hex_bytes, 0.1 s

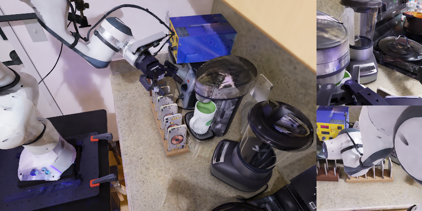R 54 463 492, 69 24 -69, -70 -6 -72, 84. Camera 749, 0 75 66, 100 0 0

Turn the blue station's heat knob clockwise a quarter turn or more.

8156AC74591D8D06B5000
